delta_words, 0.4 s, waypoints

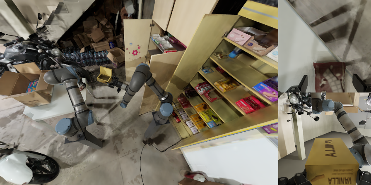R -268 756 717, -94 -22 26, -27 2 -96, 79. L -751 1170 929, 1 100 0, 94 -1 -35, 88. Camera 1188, 8 80 60, 100 -10 0

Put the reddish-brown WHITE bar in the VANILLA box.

R right 0 close 18 L right 1 away 2 tipaway 0 close 4
